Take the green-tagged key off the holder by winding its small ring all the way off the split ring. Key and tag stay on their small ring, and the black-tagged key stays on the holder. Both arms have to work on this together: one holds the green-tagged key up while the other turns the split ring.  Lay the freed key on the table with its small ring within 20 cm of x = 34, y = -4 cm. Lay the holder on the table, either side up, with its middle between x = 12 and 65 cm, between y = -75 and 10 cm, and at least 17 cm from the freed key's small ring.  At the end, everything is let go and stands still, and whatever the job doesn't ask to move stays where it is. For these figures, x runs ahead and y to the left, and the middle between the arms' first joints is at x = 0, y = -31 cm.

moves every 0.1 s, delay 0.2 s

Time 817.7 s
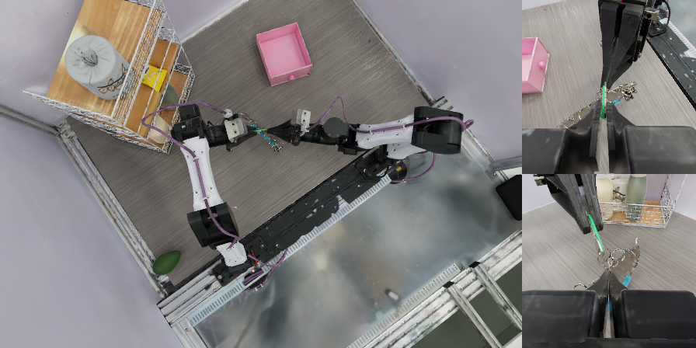C584 R502755313401499514514501599002 L494744310593526525526500404004

R509494499501499506498 L499499501497499498497
R508495499500500504498 L498501501497499498497
R508498500 L497503501496499499497
R508499500 L497503501496499500497
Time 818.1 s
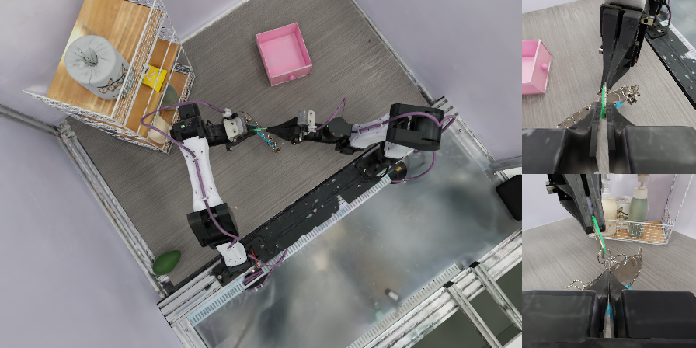C584 R502754313401486510510499599002 L494743311593525526527501404004

R506500500 L496504501497499500497
R504500500 L497505501497499500497
R502501501 L498506500
L499506500
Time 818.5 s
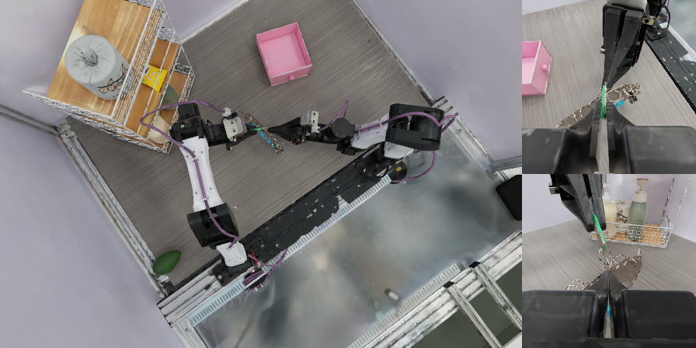C584 R503753313402484510510499599002 L494742311593525526527500404004

L499504500
L499503500
L499503500
L499503500
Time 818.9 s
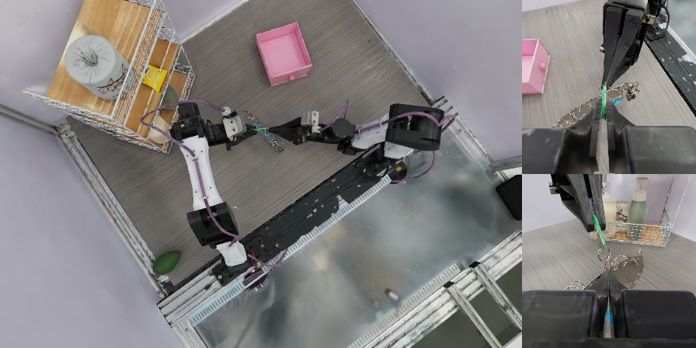C584 R504754313402484510510499599002 L494743311593525526527498404004

L499503500
L499502500
L499502500
L499502500
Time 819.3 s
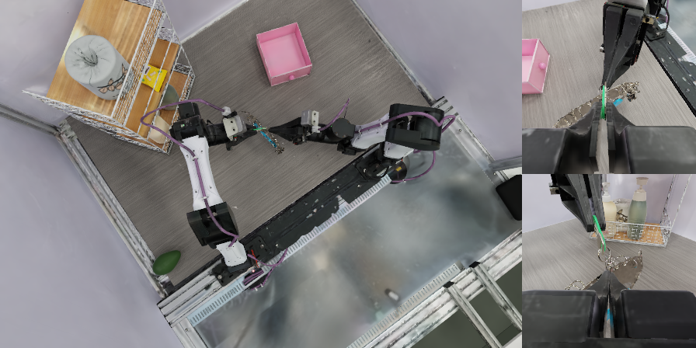C584 R504754313402484510510499599002 L494743311593525526527498404004

L499502500
L499502500
L499502500
L499502500
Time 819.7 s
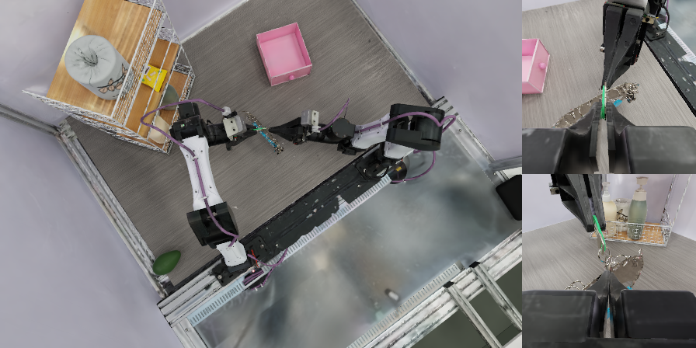C584 R504754313402484510510500599002 L494743311593525526527498404004

hold
hold
hold
hold
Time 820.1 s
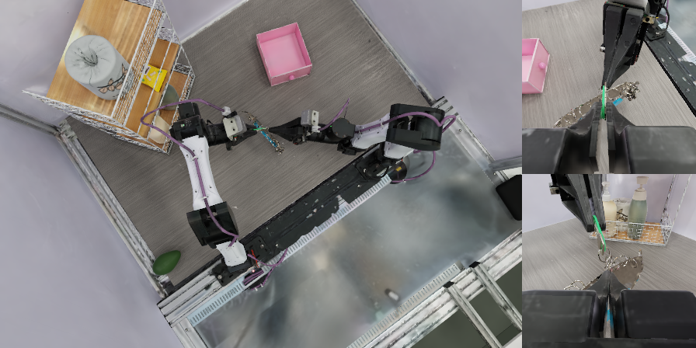C584 R504754313402484510510500599002 L494743311593525526527497404004

hold
hold
hold
hold
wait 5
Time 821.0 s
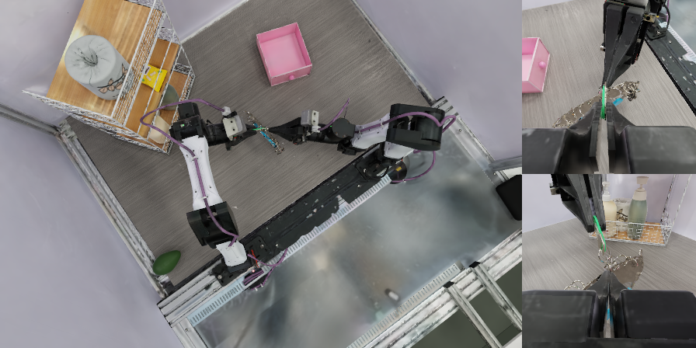C584 R504754313402484510510500599002 L494744311593525526527498404004

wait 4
R500499500500500500521 L500499500
R500499500500500500521 L501498501
R500500499499503493516 L501498501
R499502498498505485500 L502496502
R499503499497508478500 L504494502
R497507500496510472500 L506493502
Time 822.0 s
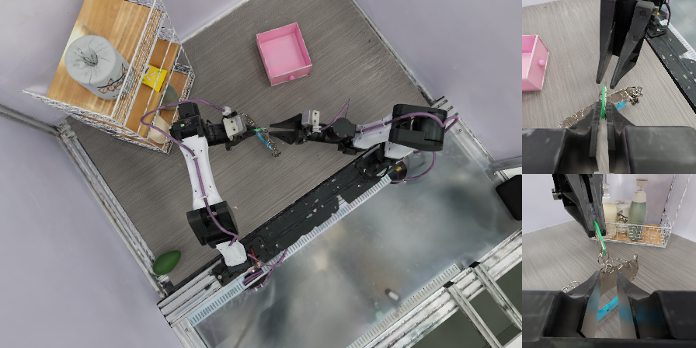C584 R504752313402485511511500599021 L494745311593526526527497404003

R497521503495512466500 L508492502
R500535505494513461500 L508491501
R503540505493513460500 L508490500
R506538504493513461500 L509489499
